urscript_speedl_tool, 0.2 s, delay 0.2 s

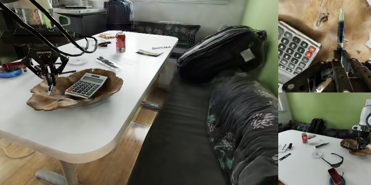R -279 253 480, 0 100 -2, -96 -1 -27, 12. Camera 328, 2 51 86, 100 -4 0

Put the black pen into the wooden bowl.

speedl(in_tool([-0.001, -0.001, 0.003, 0.00, 0.00, 0.00]), a=5)
rq_move(255)
